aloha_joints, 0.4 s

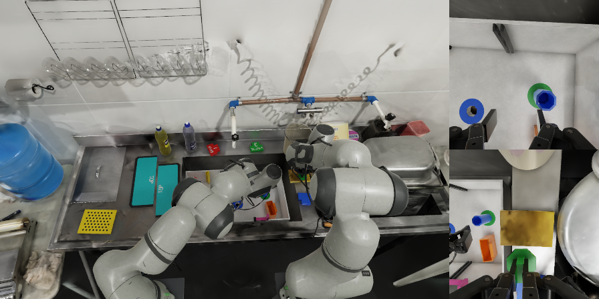R joints 0 12 -11 -135 4 147 -17, 498 -401 95, 0 -1 -100, 3 -100 1, 10. L joints -49 59 3 -85 19 151 -70, 511 -210 -77, 25 2 -97, 8 -100 0, 58. Camera -122 16 1250, 56 -3 -83, -5 -100 0
[-0.862, 1.035, 0.048, -1.489, 0.340, 2.638, -1.222, 0.65, 0.003, 0.214, -0.185, -2.359, 0.077, 2.557, -0.296, 0.11]

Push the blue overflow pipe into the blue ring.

[-0.859, 1.096, 0.024, -1.365, 0.338, 2.584, -1.162, 0.65, -0.024, 0.221, -0.193, -2.303, 0.093, 2.507, -0.323, 0.00]
